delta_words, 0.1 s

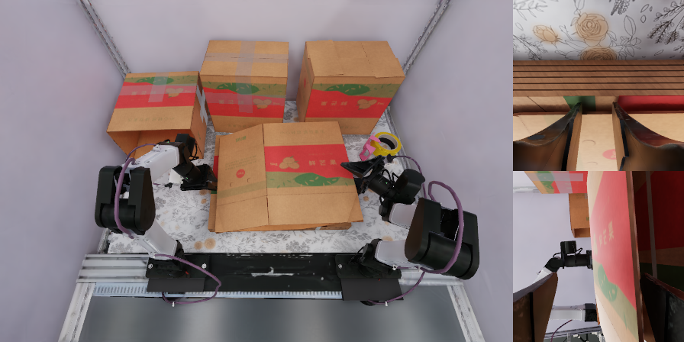R 278 712 394, -65 14 75, 13 99 -7, 87. L -180 802 394, 24 97 0, 0 0 100, 29. Camera 855, -2 87 49, 100 2 0

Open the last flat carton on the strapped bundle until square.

R right 2 away 1 cw 1 open 1 L left 5 down 1 near 3 tipnear 1 ccw 1 tipleft 1 open 1
